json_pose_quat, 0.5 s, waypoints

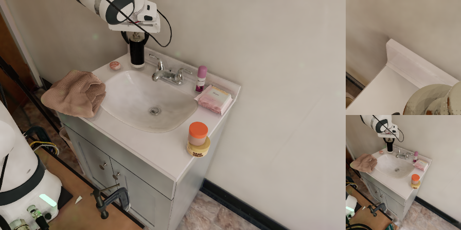R 638 162 127, 40 30 -87, 59 -81 -1, 66. Camera -25 -419 534, 63 34 -70, 54 -84 7
{"arm": {"position": [0.638, 0.162, 0.127], "rotation": [0.084, -0.919, -0.296, -0.245], "gripper": 0.066}}

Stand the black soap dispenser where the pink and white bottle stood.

{"arm": {"position": [0.625, 0.133, 0.124], "rotation": [0.085, -0.917, -0.301, -0.247], "gripper": 0.052}}
